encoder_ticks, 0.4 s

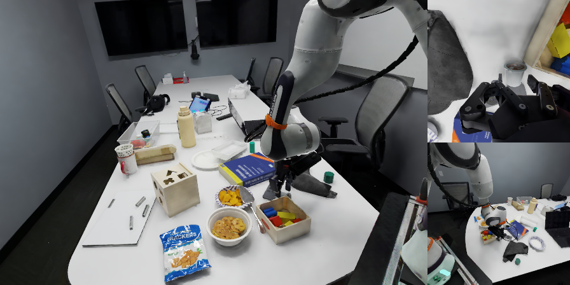R joints -7 33 -5 -140 19 172 -22, 437 -125 46, -1 0 -100, 15 99 -1, 58. Camera 91 546 618, 66 -62 -42, -71 -70 -9
1973,2419,1987,458,2260,4007,1795,58

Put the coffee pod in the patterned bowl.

1932,2457,2025,474,2260,4039,1774,57
